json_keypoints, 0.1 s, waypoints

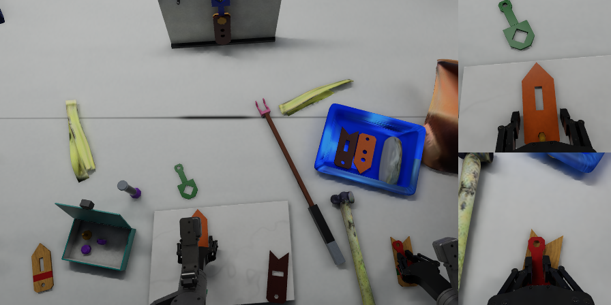R 453 -411 19, 59 18 -79, 30 -95 0, 15. L 479 104 36, 56 5 -82, 8 -100 -1, 57. Camera 451 8 864, 30 3 -95, 2 -100 -2
{"right": {"points": [382.5, -432.9, 114.0, 447.6, -394.9, 19.0, 457.9, -428.0, 19.2]}, "left": {"points": [410.8, 97.9, 135.3, 481.8, 66.2, 36.2, 475.4, 142.6, 36.8]}}

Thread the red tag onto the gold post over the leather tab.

{"right": {"points": [381.3, -429.9, 134.6, 448.6, -398.8, 39.6, 454.5, -417.9, 39.7]}, "left": {"points": [410.5, 101.0, 155.7, 481.6, 67.8, 56.7, 475.0, 146.7, 57.1]}}
